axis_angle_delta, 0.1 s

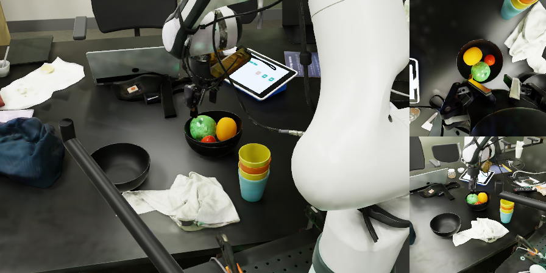R 645 25 138, -1 0 -100, -59 81 1, 85. Camera -334 364 824, 75 -26 -60, -32 -95 1

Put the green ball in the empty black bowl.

position: 0.5 -0.5 0.2; rotation: -0.58 -0.14 0.80 0.8
